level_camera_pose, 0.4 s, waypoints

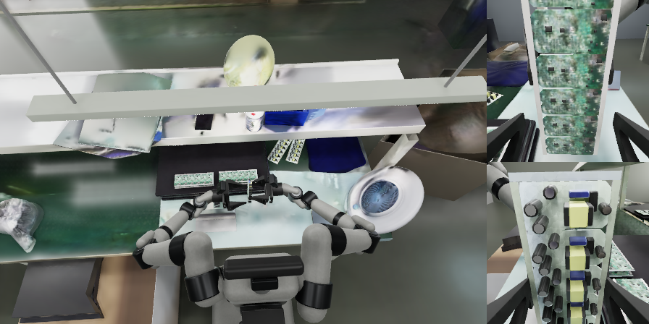R 26 1121 505, -100 1 -5, -5 0 100, 63. L -6 1157 505, 100 1 7, 7 2 -100, 79. Camera 1323, 0 87 50, 100 0 0
R507780376400501495495500600063 L499789376600501507507502400079

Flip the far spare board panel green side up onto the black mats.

R506780376400501495495500600058 L503789376600501506506501400060
